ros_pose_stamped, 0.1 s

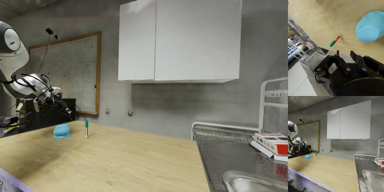R 540 250 169, 36 -67 -65, 40 74 -54, 48. Camera 26 -526 325, 94 34 -1, 34 -94 3
pose: {position: {x: 0.5403, y: 0.2496, z: 0.1690}, orientation: {x: 0.129, y: 0.899, z: -0.335, w: 0.249}}
gripper: {position: 0.0480}

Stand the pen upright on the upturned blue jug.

pose: {position: {x: 0.5327, y: 0.1984, z: 0.1720}, orientation: {x: 0.209, y: 0.894, z: -0.256, w: 0.302}}
gripper: {position: 0.0482}
